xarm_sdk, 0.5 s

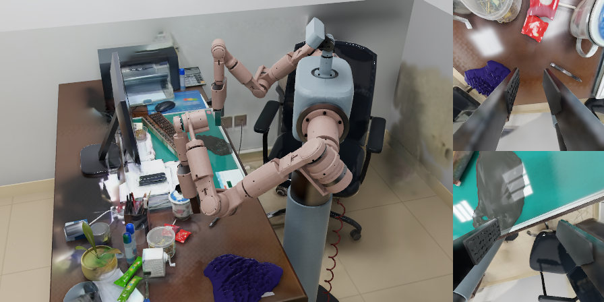R 426 -409 98, -1 1 -100, -1 -100 0, 82. L 401 262 135, -17 6 -98, 6 -100 -7, 33. Camera 111 1554 1274, 12 -82 -56, -99 -14 0
right.set_servo_cartesian([426.2, -408.8, 98.0, -179.7, 0.3, -0.5])
right.set_gripper_position(847)
left.set_servo_cartesian([401.2, 261.6, 134.7, -176.0, 9.6, 4.4])
left.set_gripper_position(343)

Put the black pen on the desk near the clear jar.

right.set_servo_cartesian([424.3, -409.8, 96.1, -179.7, 0.3, -0.5])
left.set_servo_cartesian([377.2, 204.1, 61.1, -171.8, 0.5, 31.3])
left.set_gripper_position(355)
